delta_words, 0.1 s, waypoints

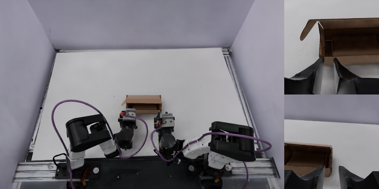R 85 832 399, -1 0 100, 100 -5 1, 26. L -77 894 440, 4 5 100, 100 1 -4, 18. Camera 969, -1 85 52, 100 1 0

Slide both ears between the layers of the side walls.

R left 1 tipaway 0 open 1 L left 9 up 5 near 17 ccw 2 tipright 1 close 1
